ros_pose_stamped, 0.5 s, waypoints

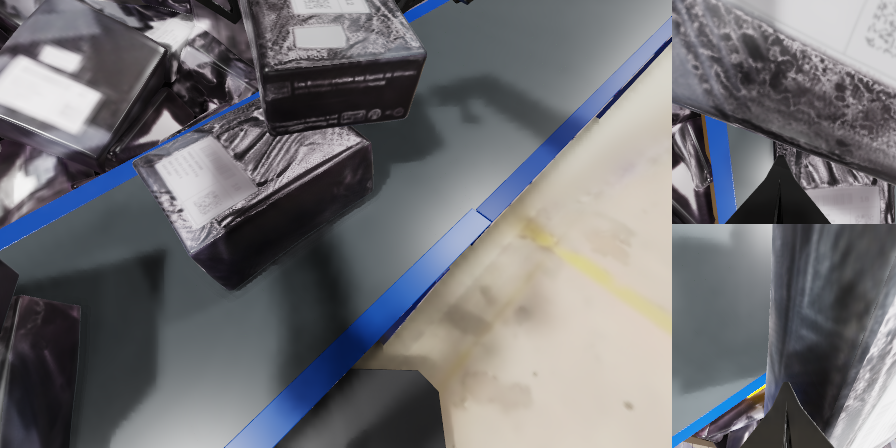R 720 -48 240, -2 48 -88, -34 82 45, 0. L 671 181 261, 20 -35 -92, -80 -60 6, 0. Base. Camera 217 26 469, 50 2 -87, 2 -100 -1
right_pose: {position: {x: 0.7198, y: -0.0481, z: 0.2401}, orientation: {x: -0.169, y: 0.954, z: 0.244, w: 0.032}}
right_gripper: {position: 0.0000}
left_pose: {position: {x: 0.6710, y: 0.1813, z: 0.2606}, orientation: {x: 0.879, y: -0.432, z: 0.169, w: 0.114}}
left_gripper: {position: 0.0000}
base: {forward: 0.0000, left: 0.0000, turn_left: 0.000}

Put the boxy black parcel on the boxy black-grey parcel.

right_pose: {position: {x: 0.7200, y: -0.0481, z: 0.2399}, orientation: {x: -0.169, y: 0.955, z: 0.244, w: 0.031}}
base: {forward: -0.0079, left: 0.0241, turn_left: 0.000}
